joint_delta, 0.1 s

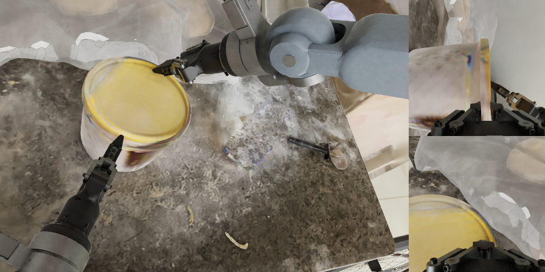R joints 60 61 -112 95 117 -19 1, 590 -57 148, 40 39 -83, 70 -71 0, 0. L joints 84 -70 -16 -125 -102 8 -12, 437 35 150, 85 -52 -12, 10 -6 99, 14. Camera 162 200 708, 41 -46 -79, -21 -89 41

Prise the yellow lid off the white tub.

R499505488504502499501500 L492500499481491497464486
